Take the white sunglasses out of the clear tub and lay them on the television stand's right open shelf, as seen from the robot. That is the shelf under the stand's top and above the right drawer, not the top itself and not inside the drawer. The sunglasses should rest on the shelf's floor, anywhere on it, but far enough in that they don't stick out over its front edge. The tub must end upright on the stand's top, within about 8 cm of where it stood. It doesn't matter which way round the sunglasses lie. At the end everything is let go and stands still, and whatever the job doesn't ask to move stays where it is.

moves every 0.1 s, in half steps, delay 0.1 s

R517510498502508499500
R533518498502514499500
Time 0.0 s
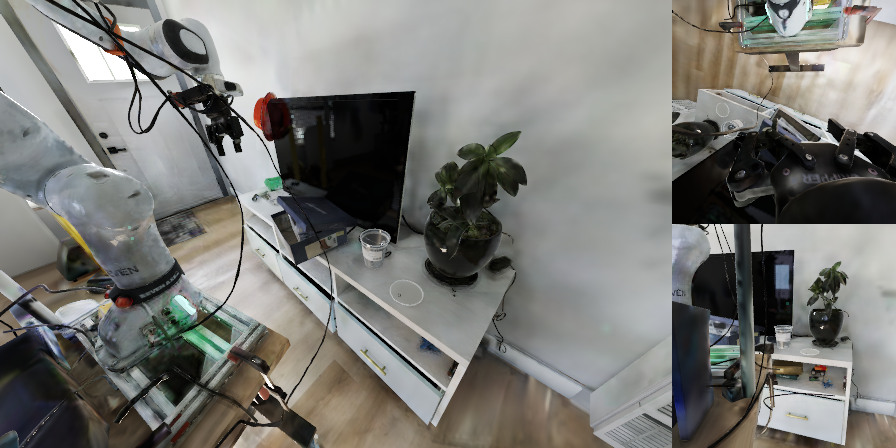C532 R410543429507597476413518546087e374454330

R565536494504528498494
R591550496507540496494
R613562493508548493491
R621568493508552493500
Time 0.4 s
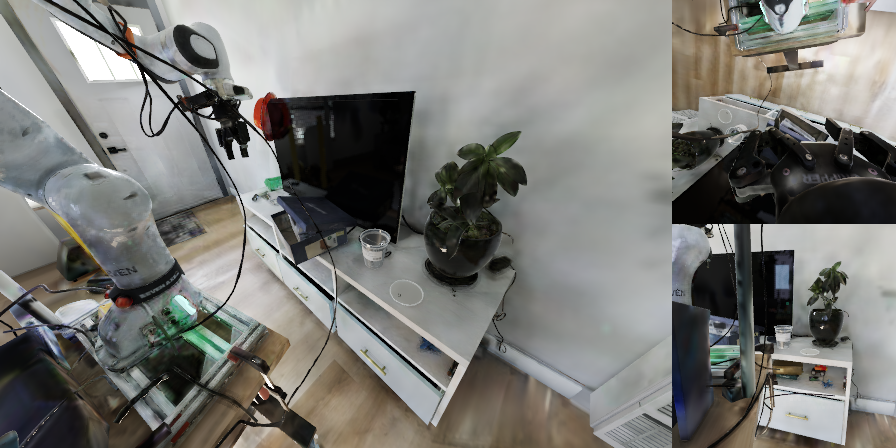C532 R415546428505597477418517554080e374454332

R621568493508552493492
R621568495507554492500
R621566495507554492493
R621566495507554492500
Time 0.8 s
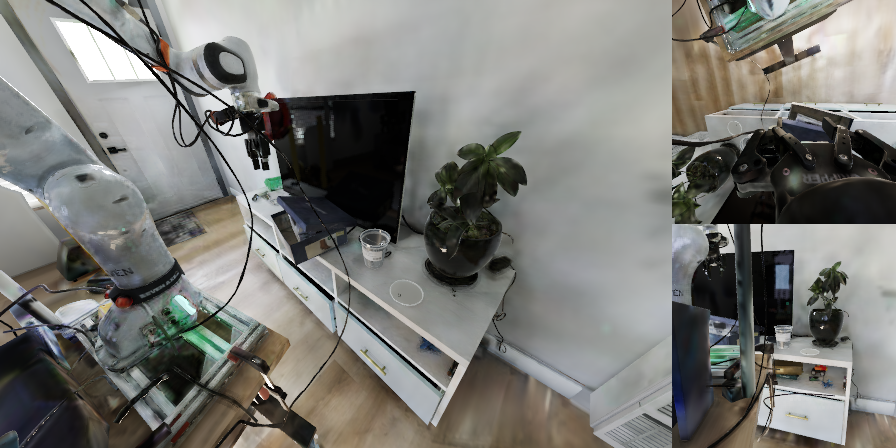C532 R435557426501598480437516576072e379453339

R621566495507554492492
R623564496507554492495
R624564498507554492492
R626562501507554492500
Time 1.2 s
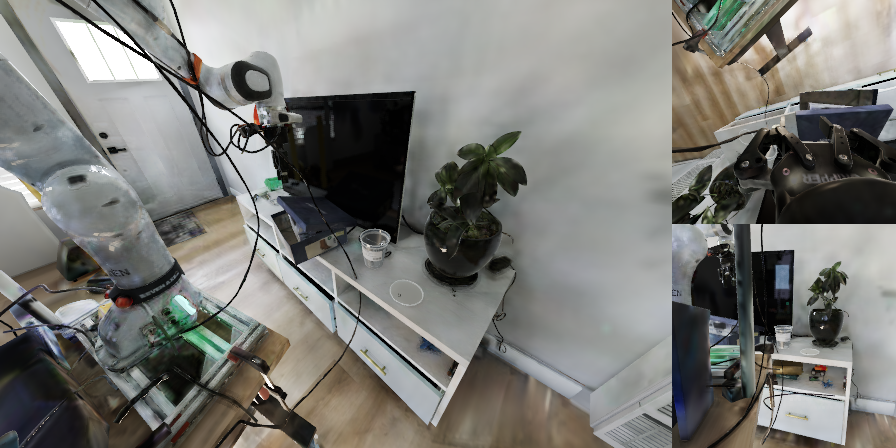C532 R452567424498599484460514591063e387453346

R629562502505554493493
R629562502505554493500
R632562503505554493493
R632564503505554493500
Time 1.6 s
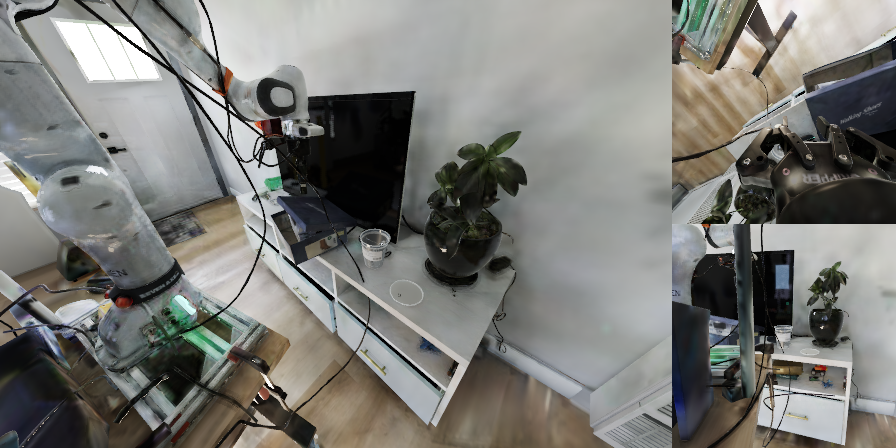C532 R469576422497599488486512598056e396455353

R632564503506554494493
R632564503508554493500
R631564506509554495492
R629566507509554495500
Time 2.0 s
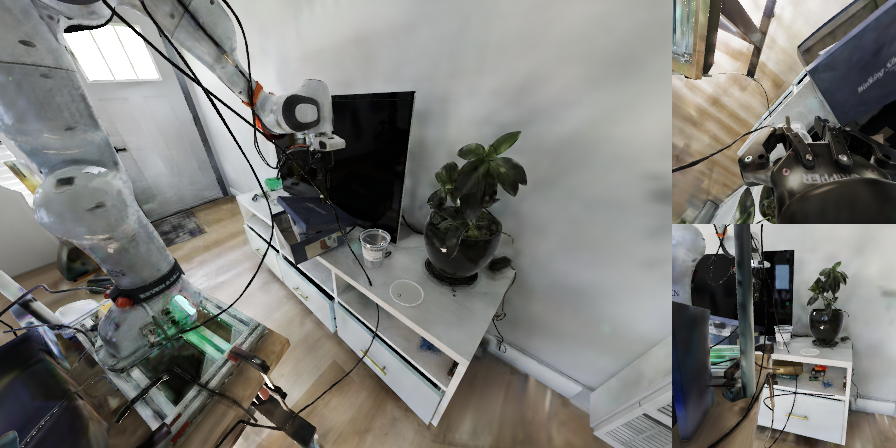C532 R486586420498600491512509599047e408459360

R630566508509556495492
R630566508509556495500
R632568508509556495493
R635572508509554495500
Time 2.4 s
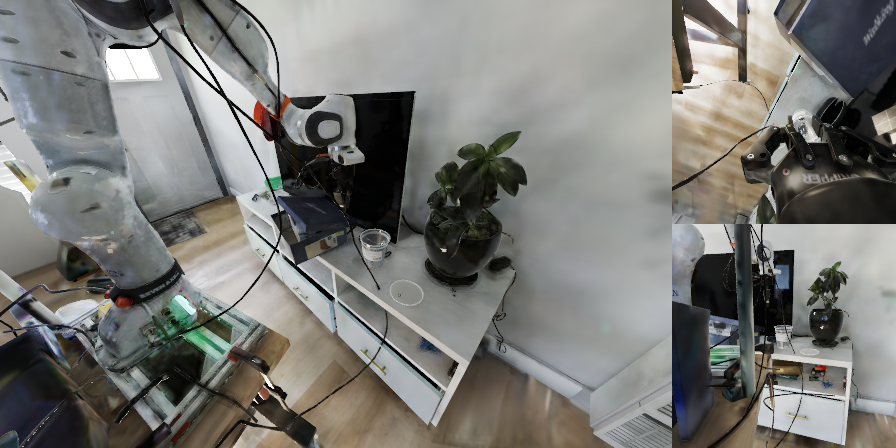C532 R503595418498600495537505593039e419466367

R635584506509546495495
R634594507507538496500
R625604507505526497500
R617610509504516498500
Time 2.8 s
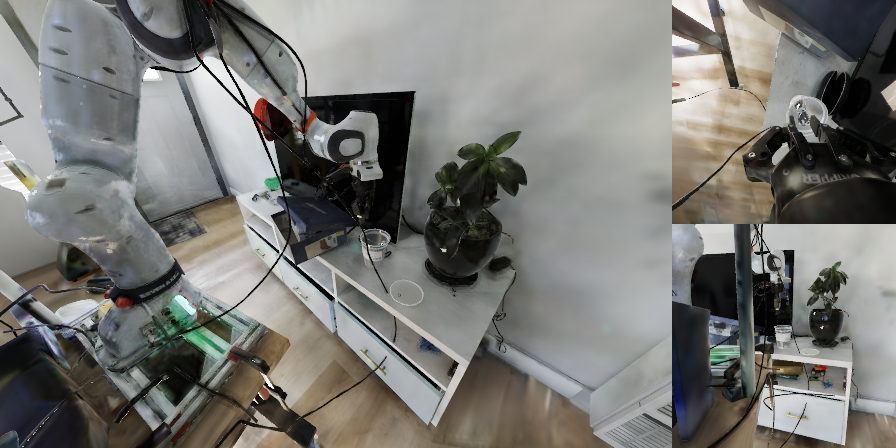C532 R518605417499600498555502584033e430474371

R595594512504510498500
R578574514504506498500
R554542516
R536516517
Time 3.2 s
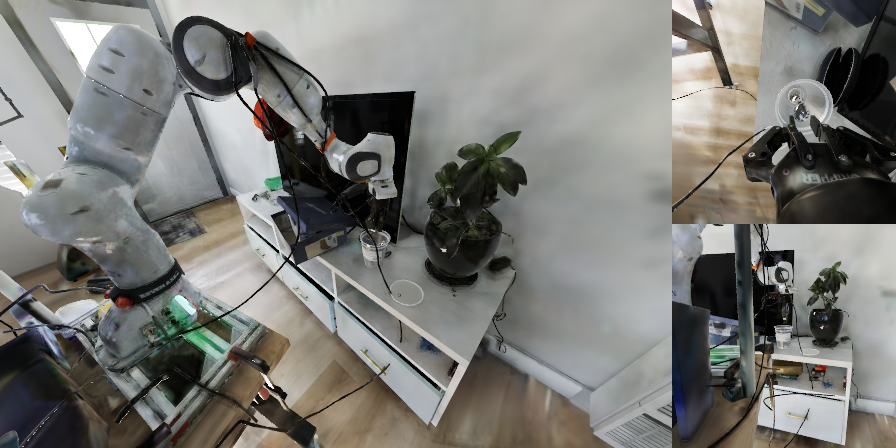C532 R531621416499600498560503580033e441488376

R524498514
R516492512
R509492509
R504498503
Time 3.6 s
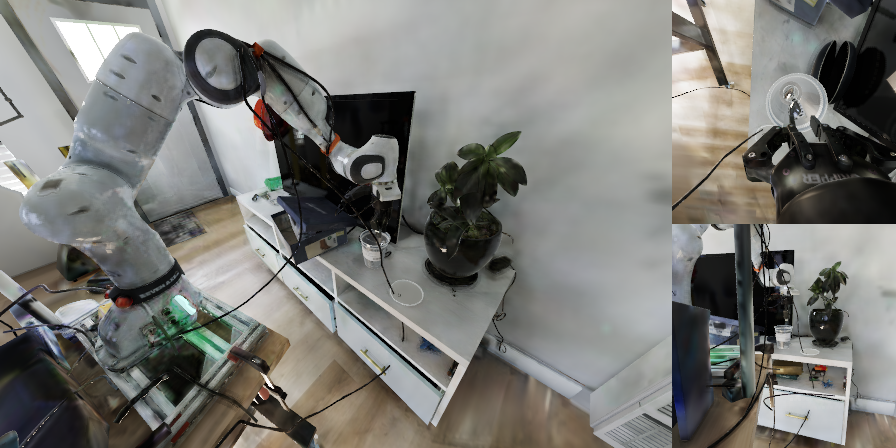C532 R535622418500600499561501579033e443492377

hold
R496504497
R495504498
R496502500
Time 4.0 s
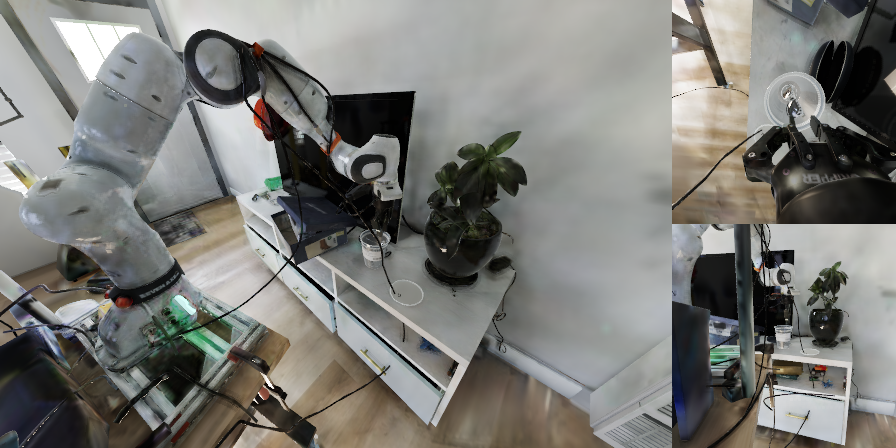C532 R535621418500600500561500579033e444492377

hold
hold
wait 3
R497508499500494500500
R496518500500486500500
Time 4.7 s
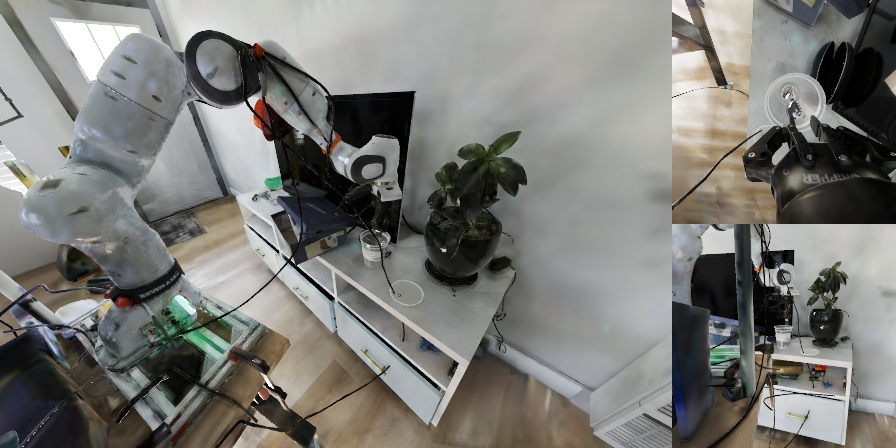C532 R535622418500600500560500580033e444492377

R496532500500486500500
R497544499499490498500
R502550499499494498500
R508554502
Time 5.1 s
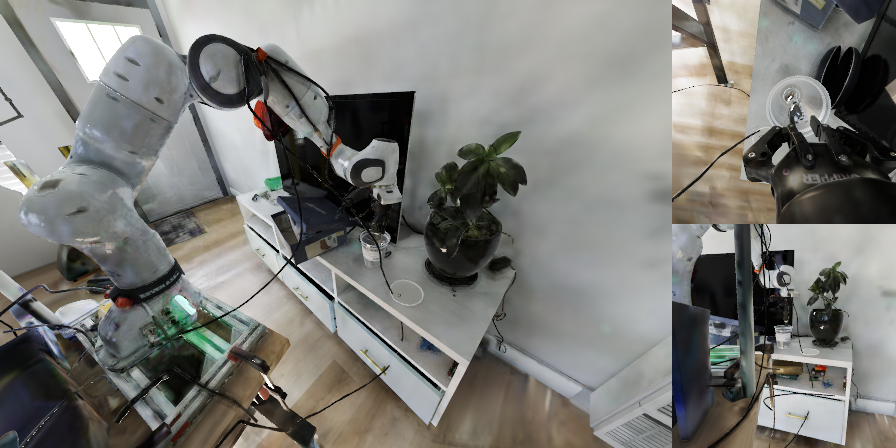C532 R533625418498600500556501583033e445493377

R511548503
R514542504502498495500
R514536504502500495500
R515532506502500495500
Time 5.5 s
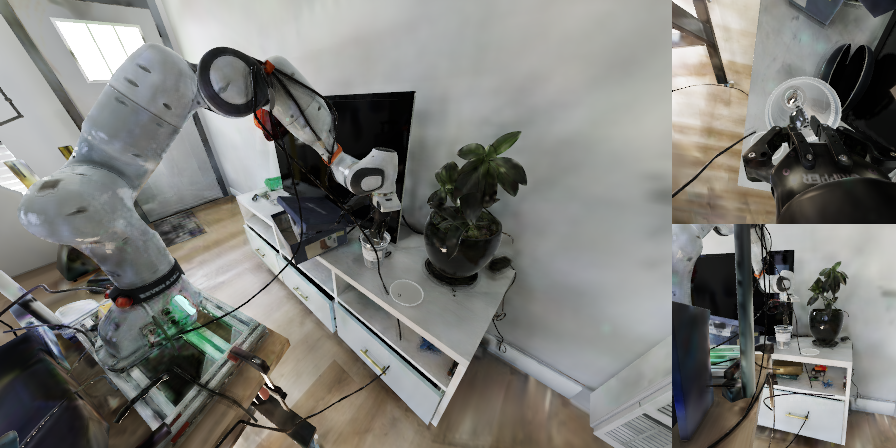C532 R533632417497600499555502583033e446497378

R515528506502500495500
R515526506502500495500
R512520505502500495500
R512514505502500495500
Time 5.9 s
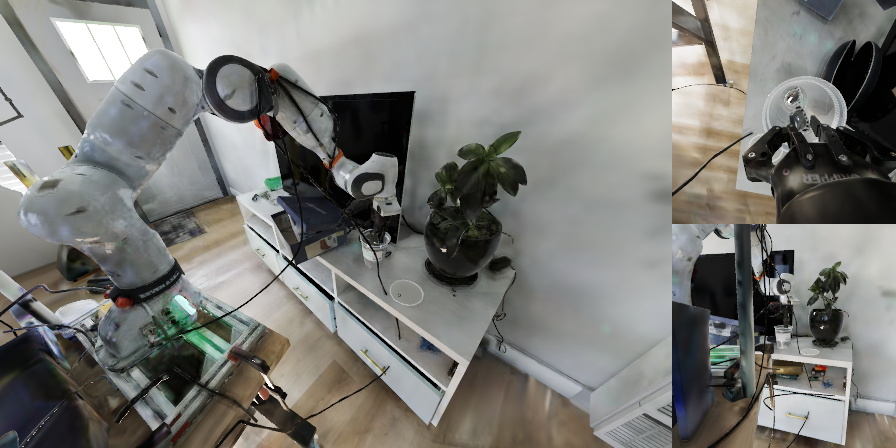C532 R533635417497600499555502583033e447500378

R512508505502500495500
R512504505502500495500
R512504505502500495500
R509504504502500495500
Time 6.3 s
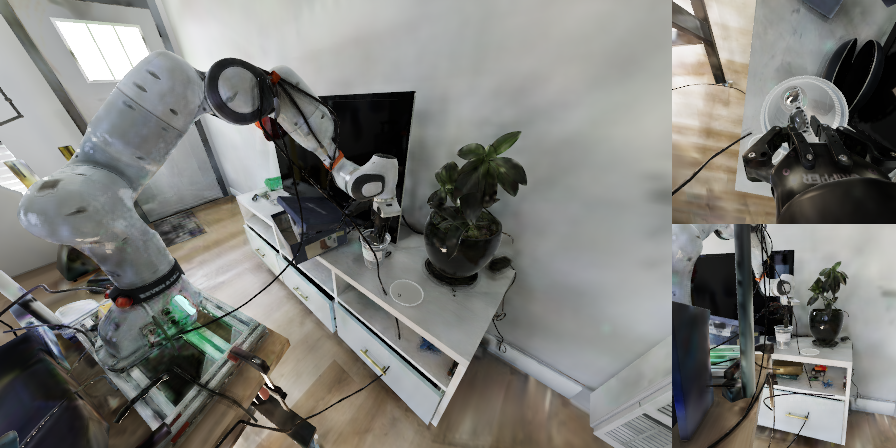C532 R533636418497600499555502583033e448500378

R508504502
R504504503
hold
hold
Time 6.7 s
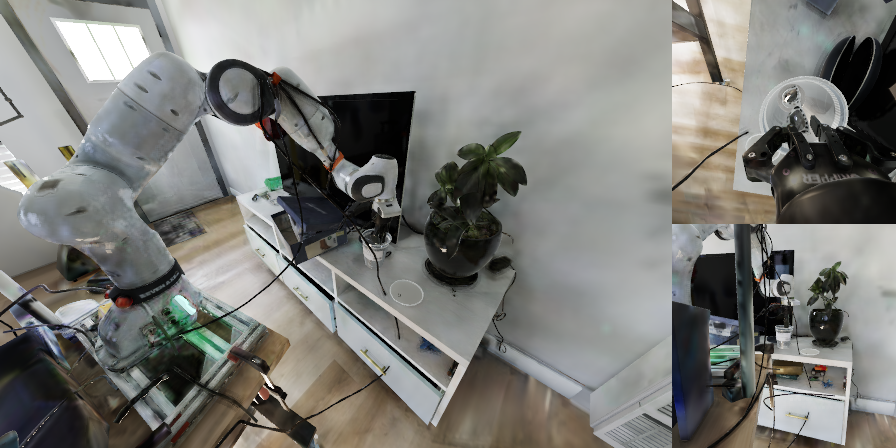C532 R535637418499600500555501584033e448501378

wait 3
R498500496500506500500
R497500495500512500500
R494500494500518500492
R493502492500524500492
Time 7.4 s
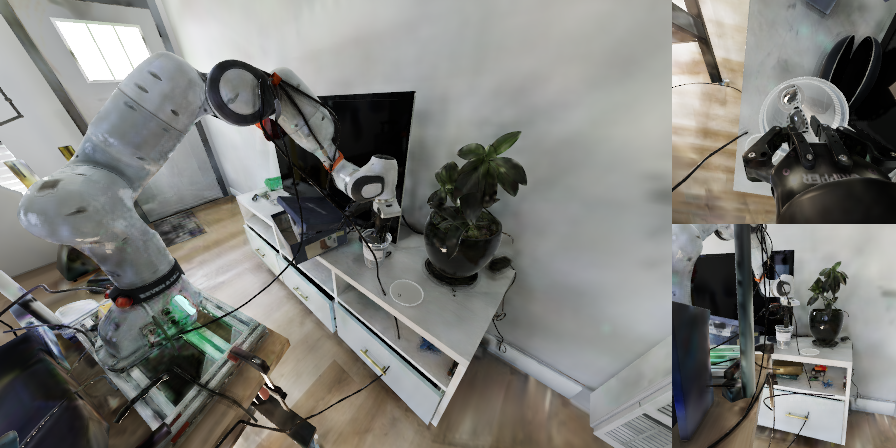C532 R535637418499600500556500583033e448501378

R492502490499524498490
R490504485498524501500
R488504486496520500500
R485506485496516500500
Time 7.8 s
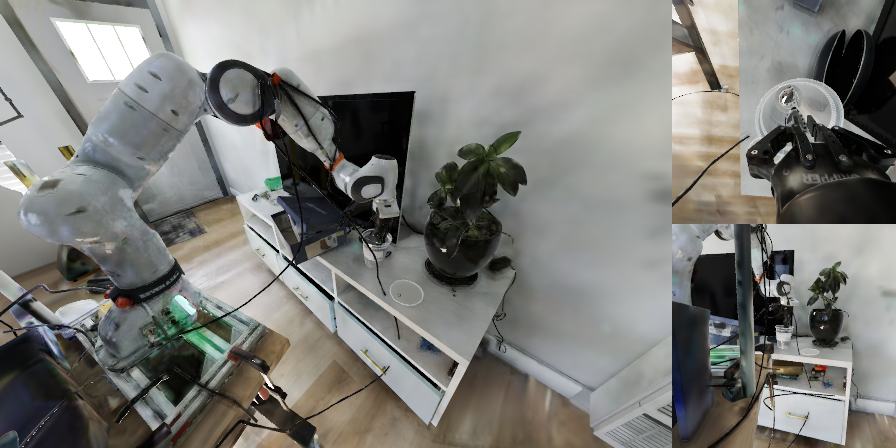C532 R535637419500600502564499577021e448501379

R481508486496512500500
R479508486496508502500
R473510485496506502500
R473512483496504502500
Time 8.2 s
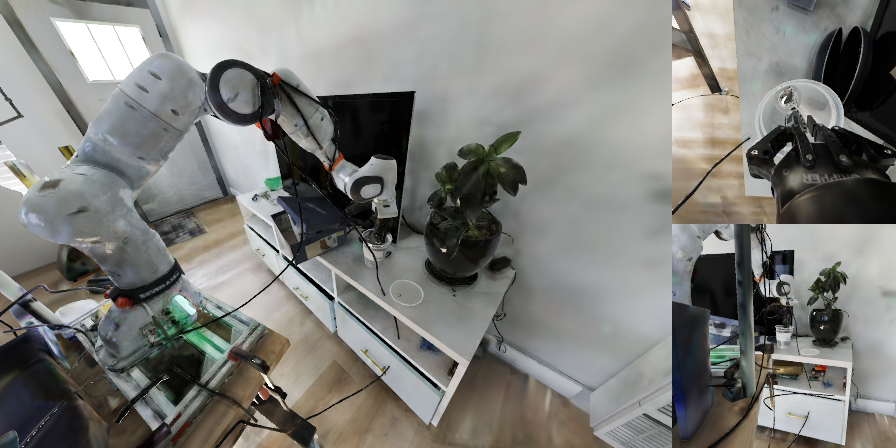C532 R535637419501600502567498575021e448501379

R468514483496504502500
R463514482495504503500
R460516481496504505500
R457518480496502505500
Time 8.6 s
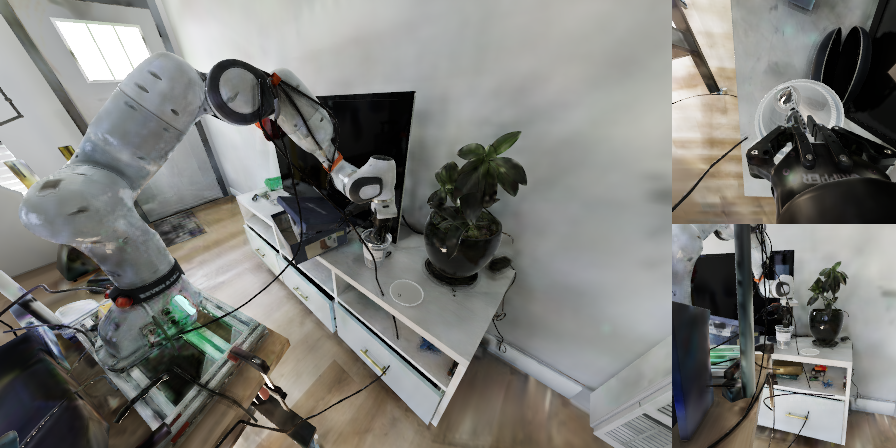C532 R535637419502600502566497575021e448501379

R459518479494504506500
R460518481494504506500
R462518480494504506500
R463518479494504506500
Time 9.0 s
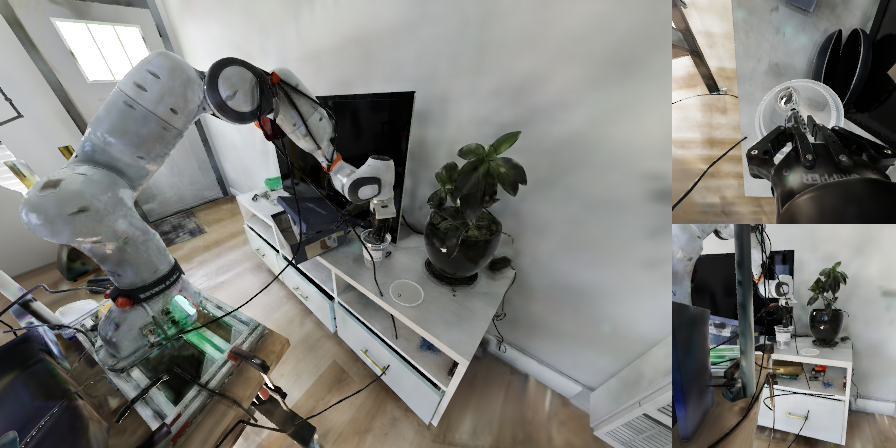C532 R535637419502600502566497575022e447500379

R463518479494504506500
R464518481494504506500
R464518481494504506500
R464518481495504507500
R464518481495504507500
R464518481495504507500
R464518481495504507500
R464518481495504507500
R464518481495504507500
R500500500500500500500
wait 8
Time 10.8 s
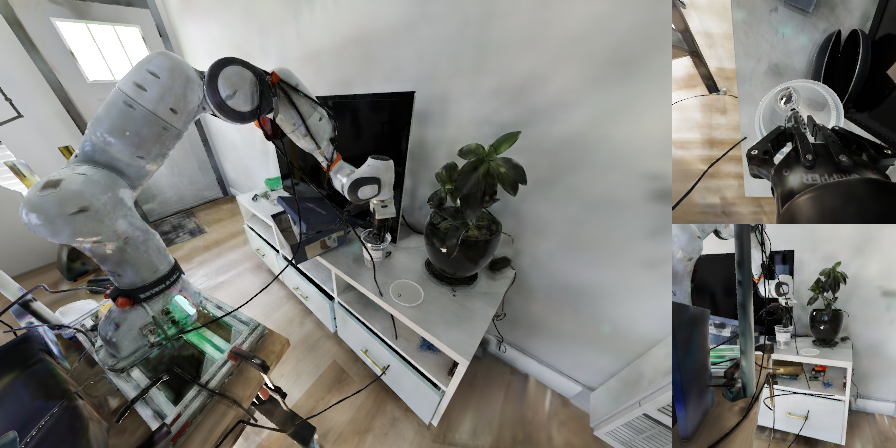C532 R535637420503600502567496574022e447500379

R499498494497498504500
R497494490494498506500
R497494486495498507500
R496494484495496507500
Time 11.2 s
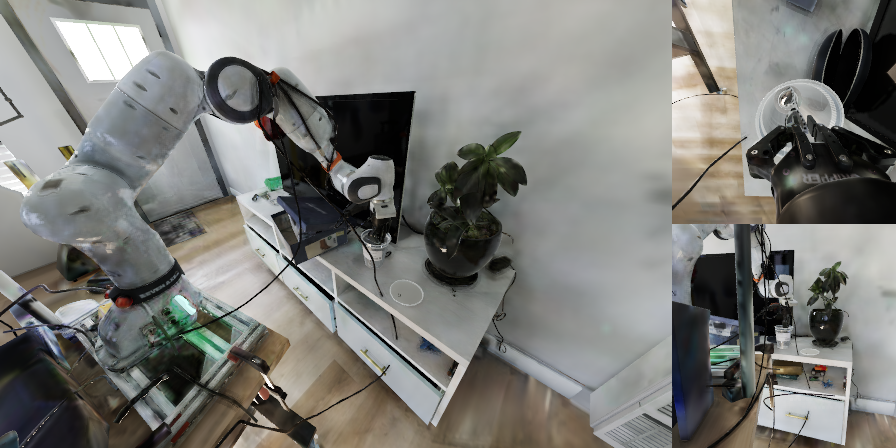C532 R535637419502600502566497575022e447500380

R498494483496496505500
R497496481496496505500
R490496482496500505500
R483496486497502504500
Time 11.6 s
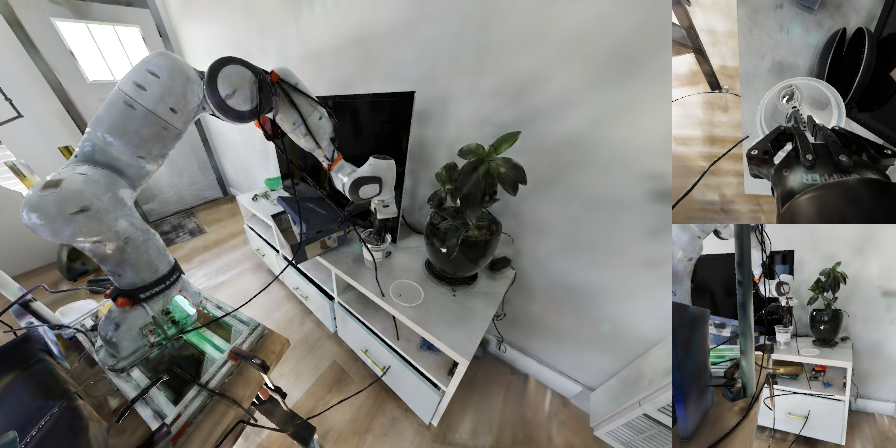C532 R535637418502600501565498576022e447500380

R478498489498504505500
R472498490498506505500
R467500490498508505500
R463500491497510504500
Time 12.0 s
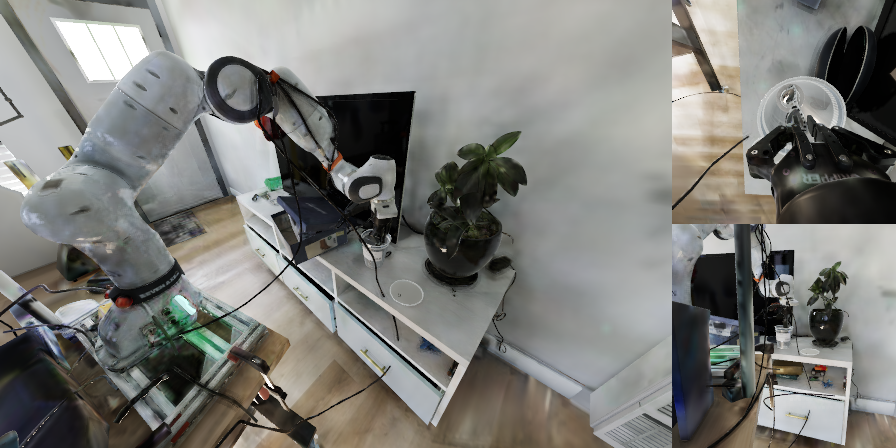C532 R535637418501600501565498576022e447500380

R465500490496510505500
R466500489496508505500
R470500487497506504500
R470500487497506504500
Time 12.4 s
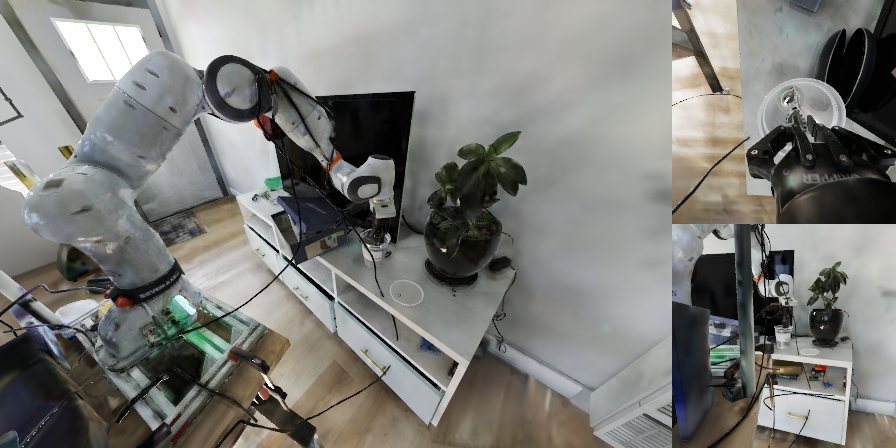C532 R534637418501600501566499575022e446500380

R471500489497506504500
R473500488497506504500
R475500488497504504500
R488494495
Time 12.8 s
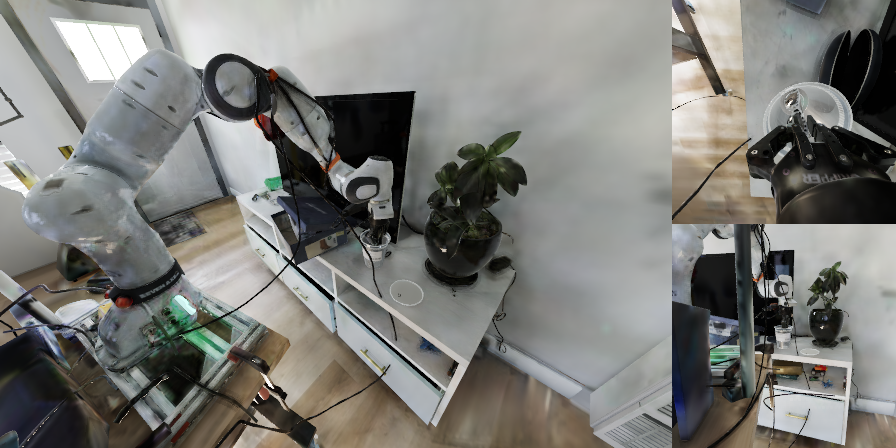C532 R531638417499600500568501574022e446499380

R503484501
R509480504
R509484504
R505492502
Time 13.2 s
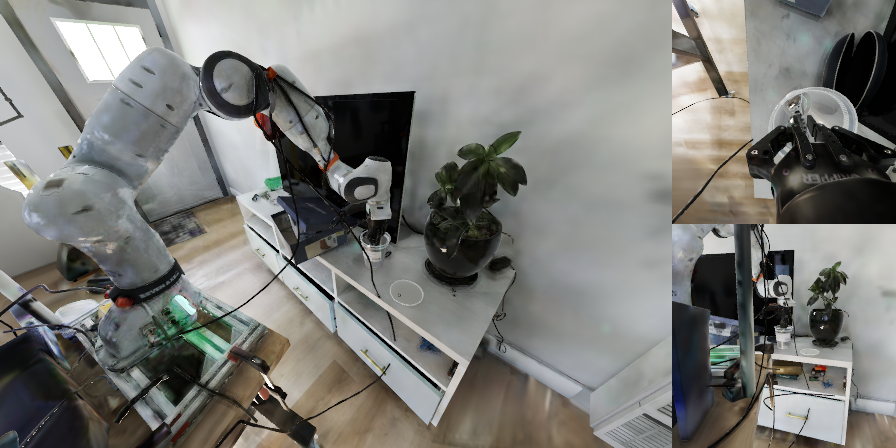C532 R529637417499600500568501573022e445498380

hold
R501506497
R501506497
R502506499
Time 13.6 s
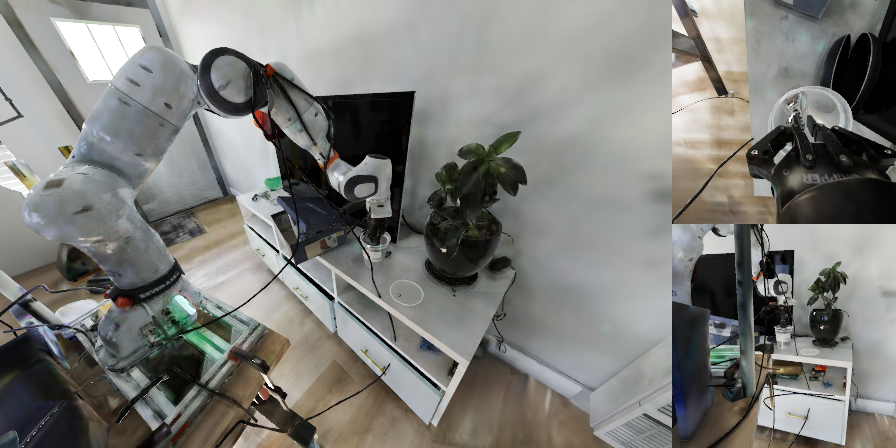C532 R530636417499600500568501573022e445497380

R504504500
R503504501
R503504501
R503504501
R503504501
R503504501
R505504502500512500500
R507504501502522499500
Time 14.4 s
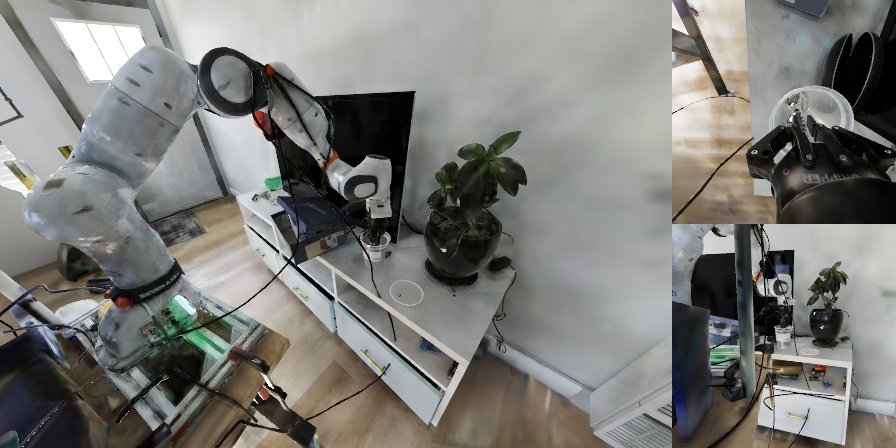C532 R530636416499600499568501573022e445497380

R507504501502530499500
R510502501502534499500
R508504502502534499500
R506508506502530499500
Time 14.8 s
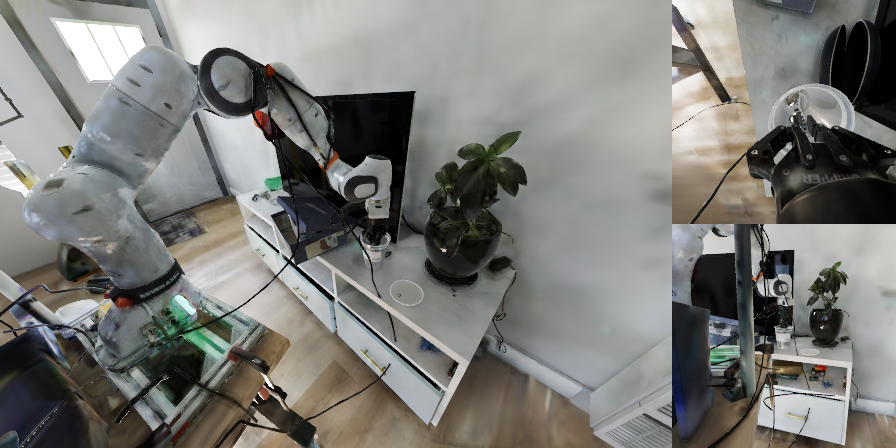C532 R530636416499600499578501563022e445497380

R505512509502526499500
R502514512502522499500
R503516514502520499500
R505516513502518499500
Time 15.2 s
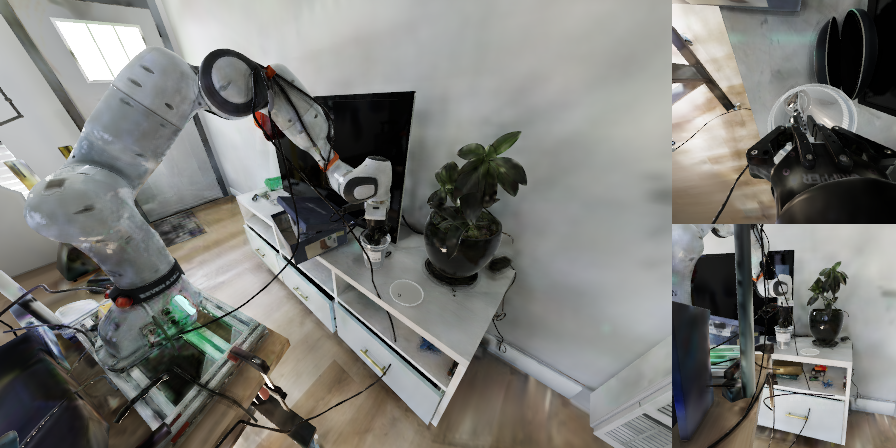C532 R529637416499600499585501553022e445498381

R508512511502514499500
R510508510503508496500
R512506509503506496500
R513504511
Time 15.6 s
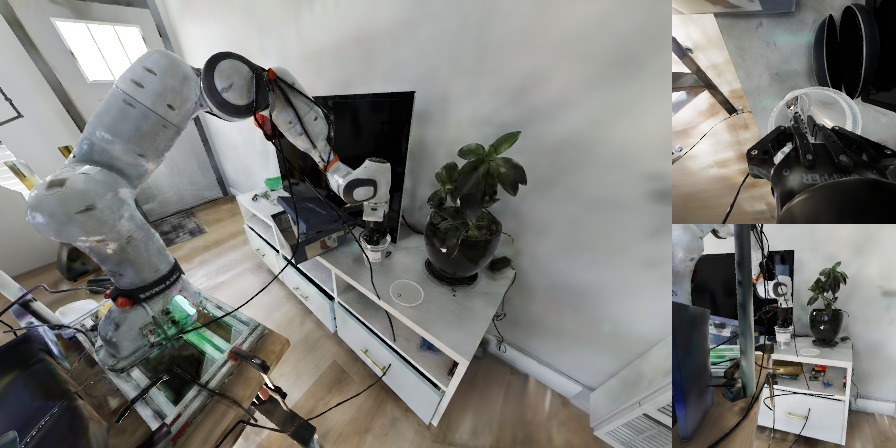C532 R529639416499600499588501548022e445499381

R510502510
R510502510
R509502509
R507504508
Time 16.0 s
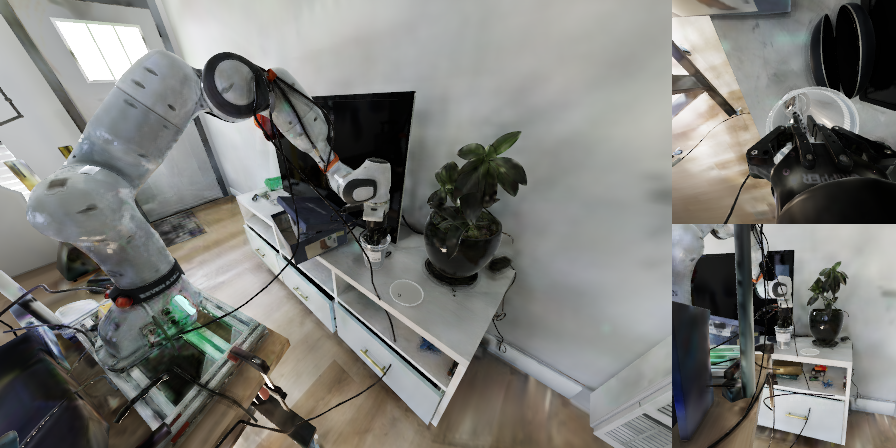C532 R529639416499600500589501546022e445499382

R505502504
hold
hold
hold
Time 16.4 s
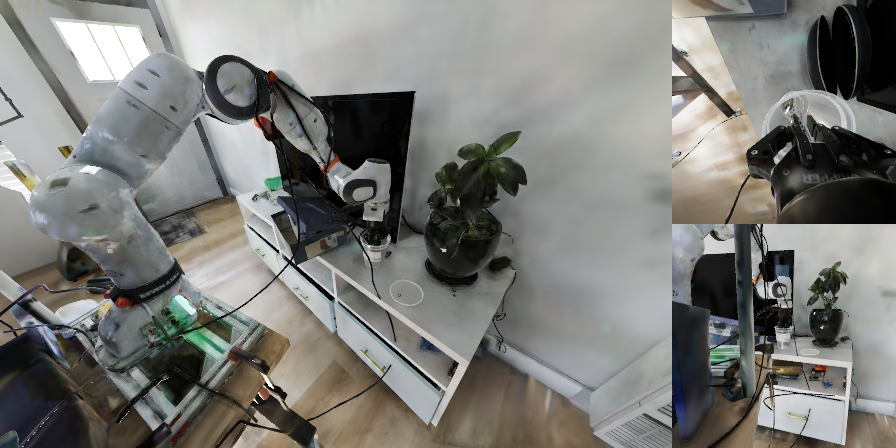C532 R530639417500600500589499546022e444500383

hold
hold
hold
R498496496
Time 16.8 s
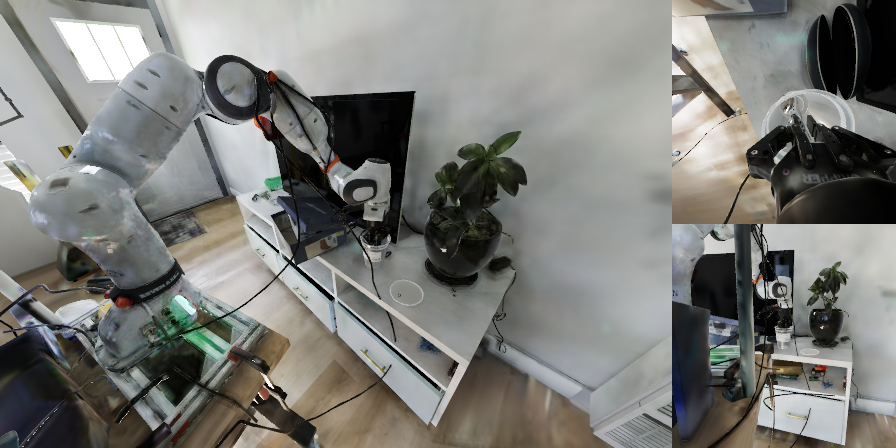C532 R530639417501600500589499546022e445500383

R496494497501502502500
R497490495
R498486492
R500484491499498503508
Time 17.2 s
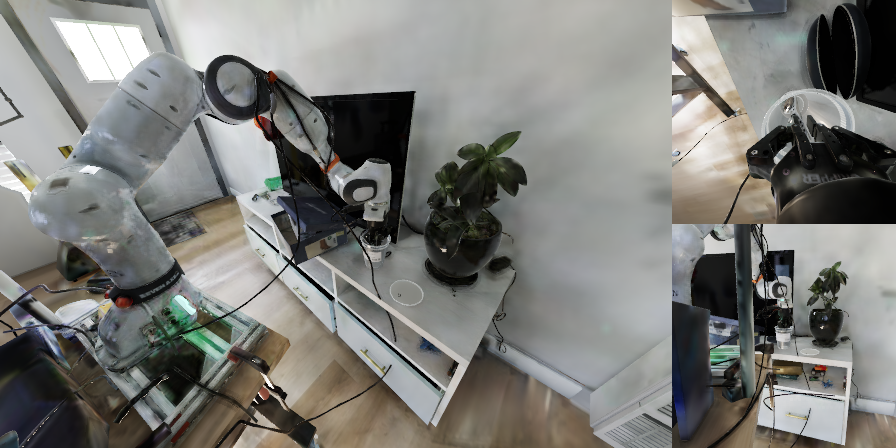C532 R531639417501600500589499546022e445500383

R500482488499496503508
R500482488499496503507
R499482487499496503500
R499482485
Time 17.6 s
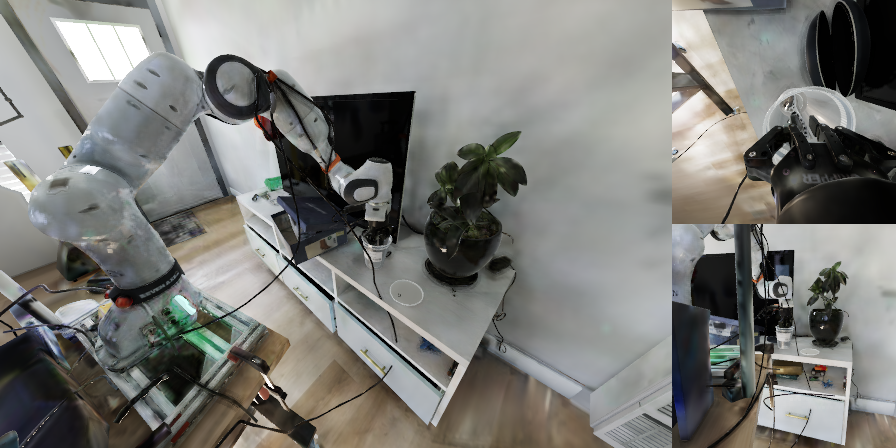C532 R532639416501600500588499547030e445500383

R499482485499496503500
R499484485
R497484486500496504500
R494484489
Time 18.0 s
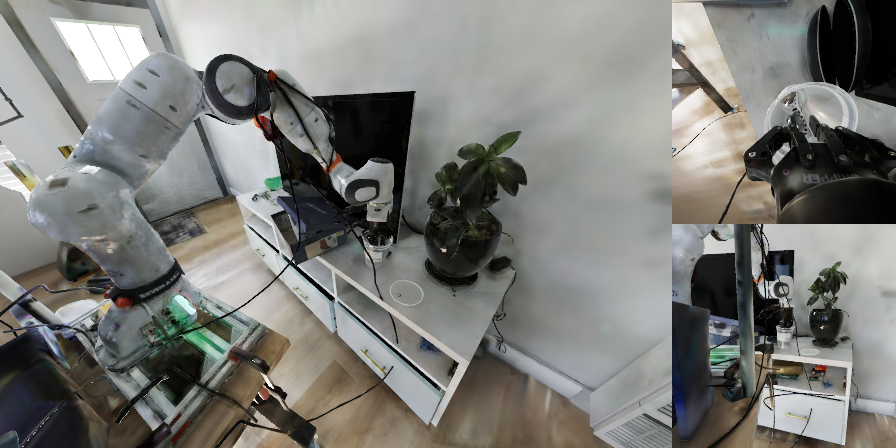C532 R533638415501600500587499549030e445500382

R493484492
R491486496
R489486497
R487486498
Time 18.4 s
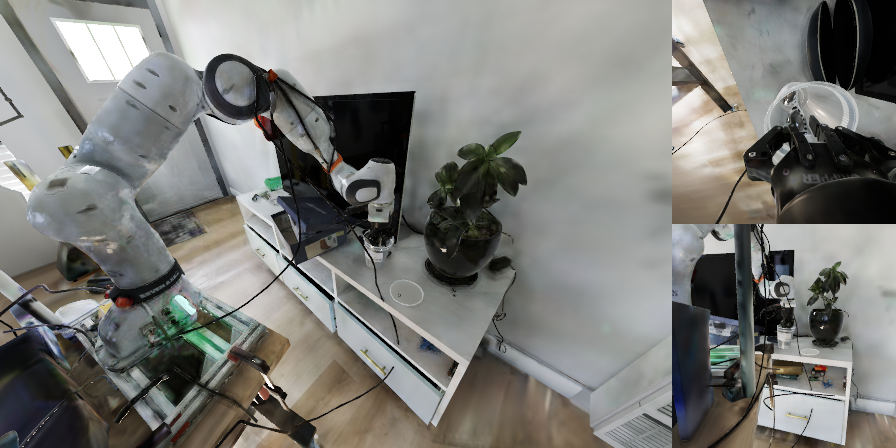C532 R534638414502600500587499549030e445500382

R488488500
R492490498
R494496497
R494500494
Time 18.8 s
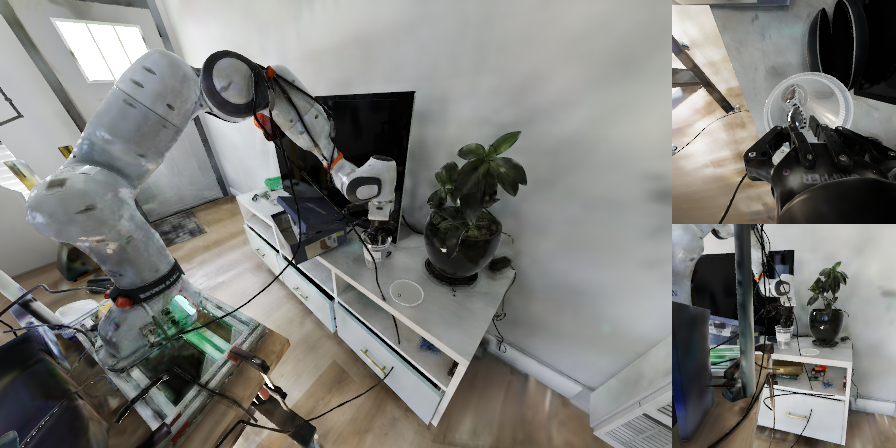C532 R533636414500600501587500549030e445499381

R495504496
R494504497
R497502499
R498500501
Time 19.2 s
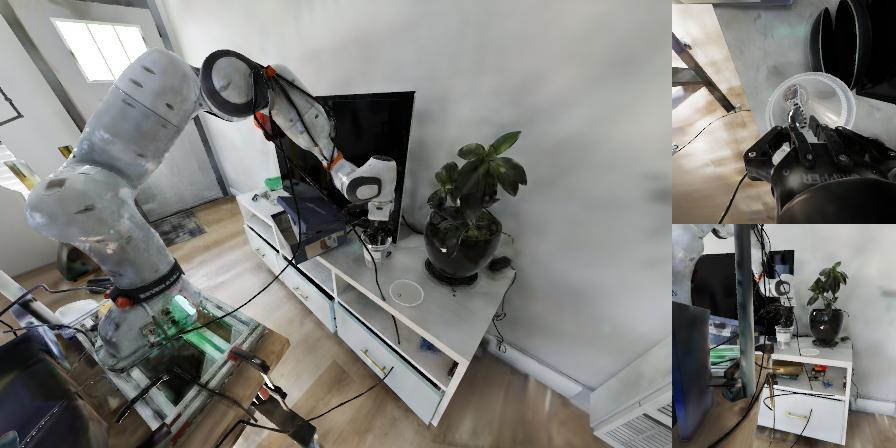C532 R532636413499600500587501550030e445498380

R500500500
hold
R503500501501500497469
R503500501501500497469
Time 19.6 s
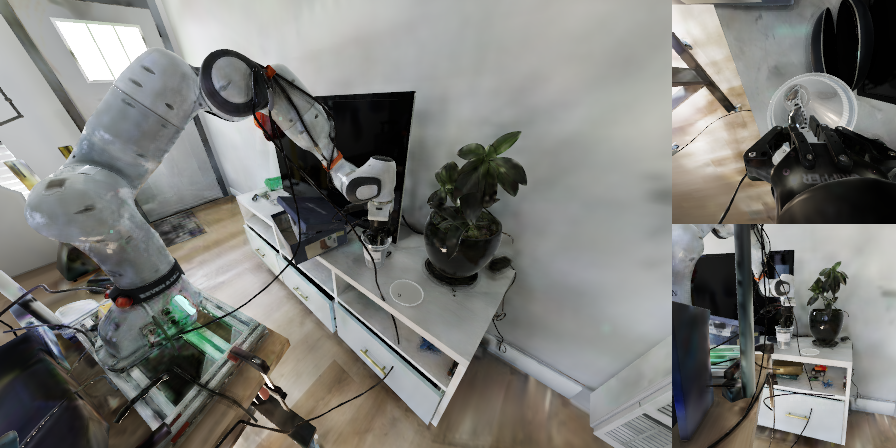C532 R532636413499600500587501550029e445498380

R503500501501500497472
R503502501501500497477
R504504503501500497478
R504504503499500498478
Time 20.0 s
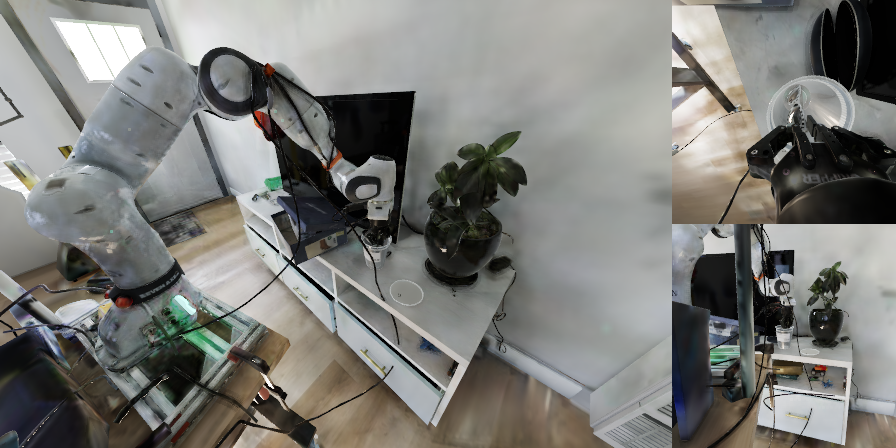C532 R532636413499600500587501550021e445498380

R503504501
R503506501
R503504501
R503504501
R498502501
R492498502
R488494502496502497490
R482492501
R482490501
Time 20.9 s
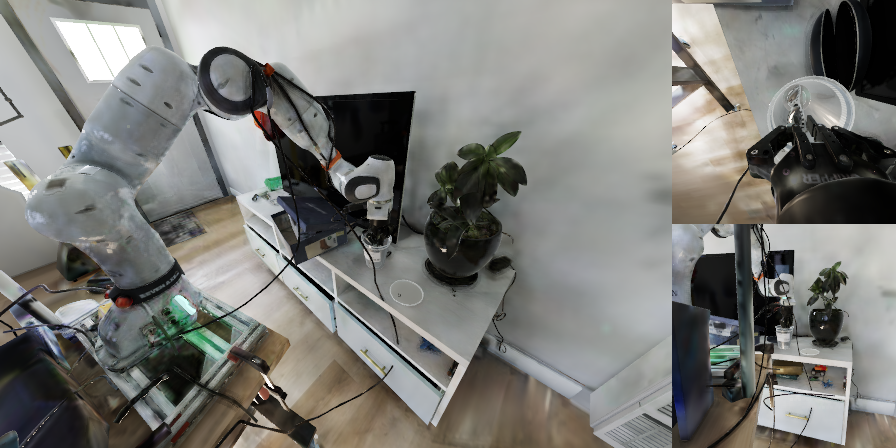C532 R532636414500600500586500550021e445497381

R481488499495502498490
R482486496493502499490
R484486495492502498490
R484484495492502498490
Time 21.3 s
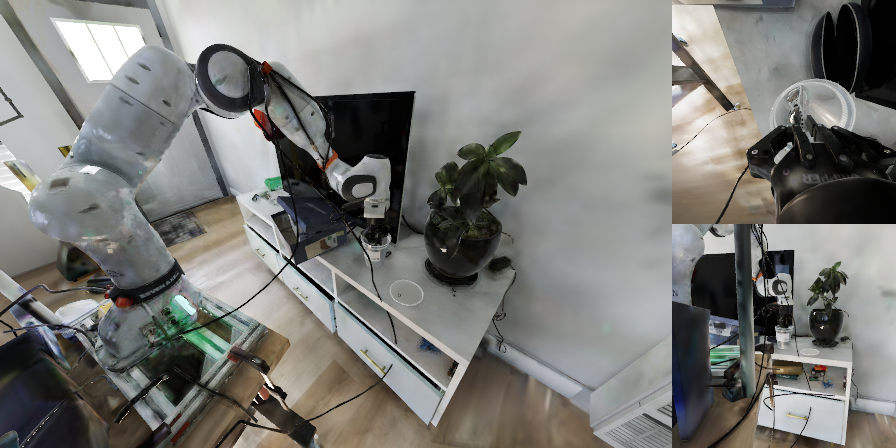C532 R530635415502600498586499550020e443496382

R484484493492502498490
R484482493492502498490
R486480492492502498490
R489470492489502497490
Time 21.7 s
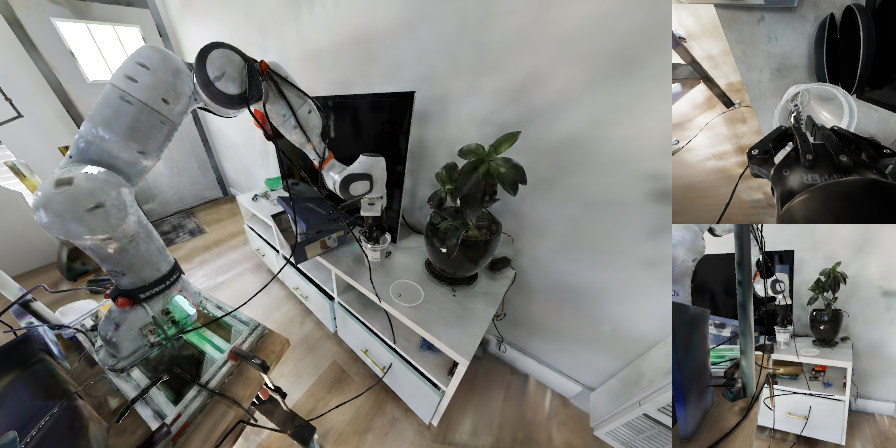C532 R529635415504600495586499551019e441496384

R490460494488502495490
R492446498487502493490
R490436499485502494490
R489416497489502497490
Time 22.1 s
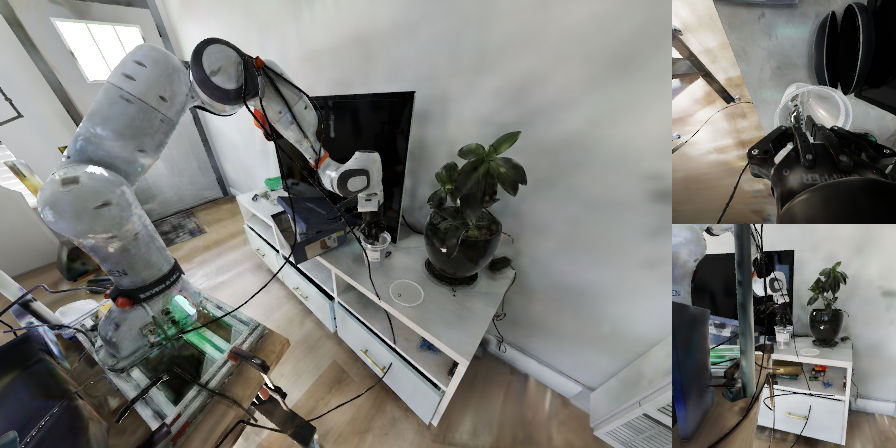C532 R529633415507599491586499551019e438494386

R487398493491504500490
R485376490493504504490
R484362488496504505490
R482354487496504505490
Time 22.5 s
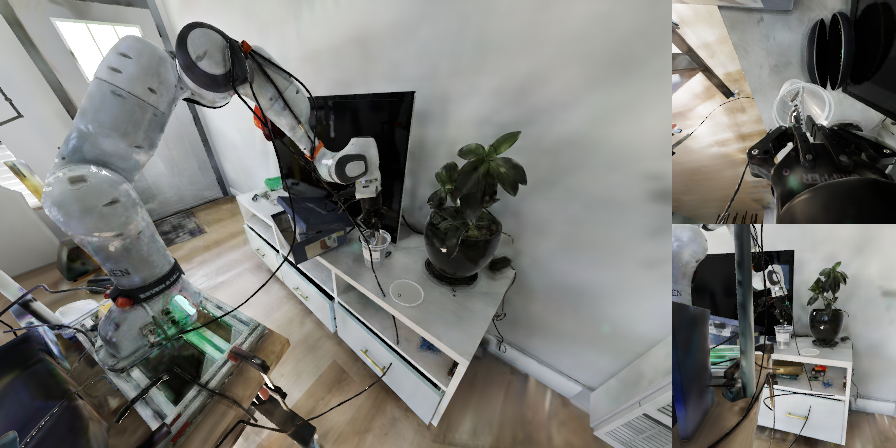C532 R529620417511598487586497551019e433488387

R478354489497504506490
R475372488497504506490
R476392490497504506490
R480430488498504505490
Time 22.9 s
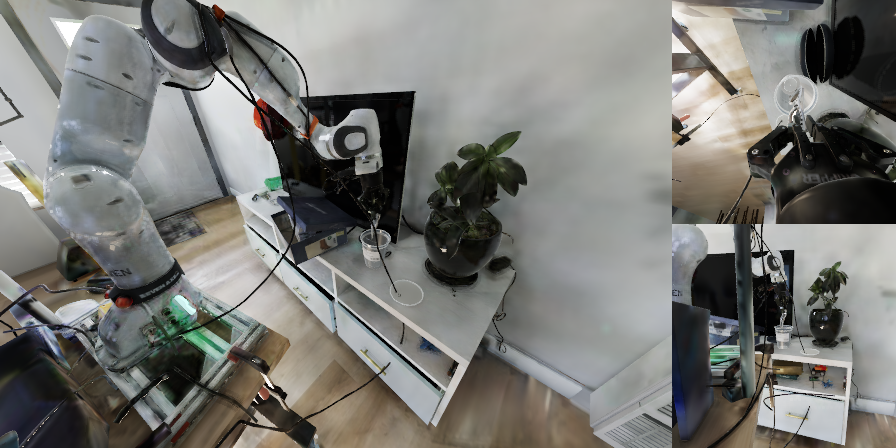C532 R529601418511598486586497551019e427479382

R482460487497502506490
R483480486497502506490
R485490485496502505490
R486490487496502505490
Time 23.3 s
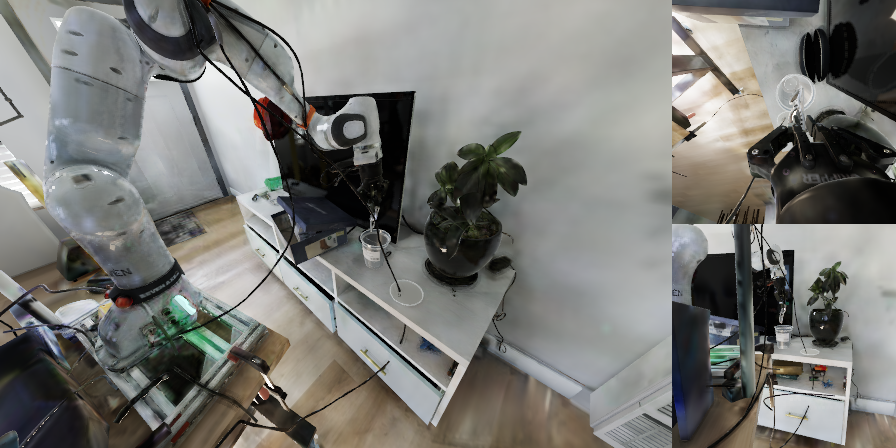C532 R528595418511599487586497551019e425476380

R490488490496502505490
R491486491
R495486496
R499488498
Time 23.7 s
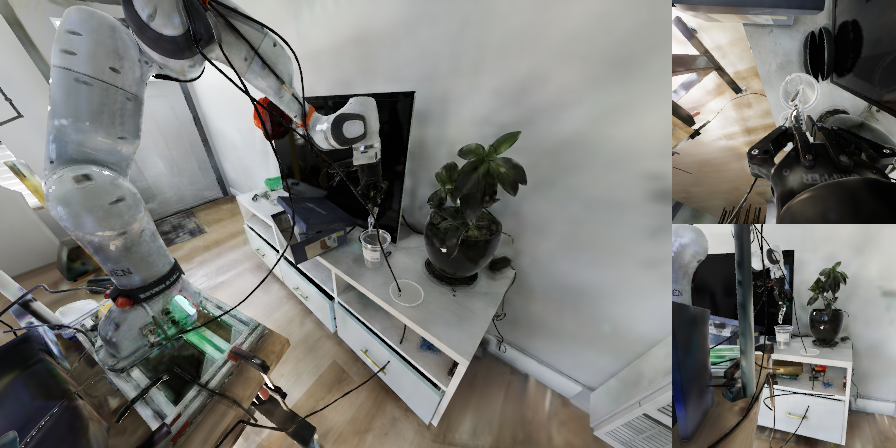C532 R527595416509598485586500550019e425476380

R500494500
hold
R503504501
R503504501
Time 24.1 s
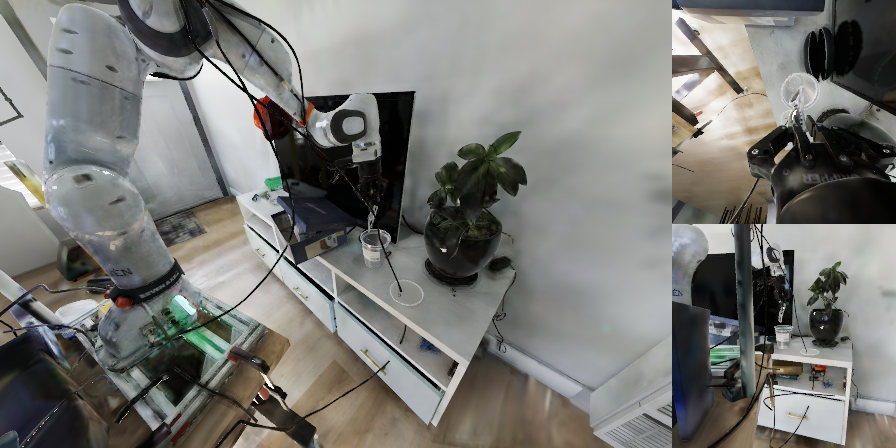C532 R526594416508598485587500550018e424475379

R503504501
R503504501
R503504501
R503504501
R503504501
R503504501
R494508481504494500490
R485512460511490499490
R469518426519480497490
R453516398528470496490
R436512380533466498490
R425504377538464499490
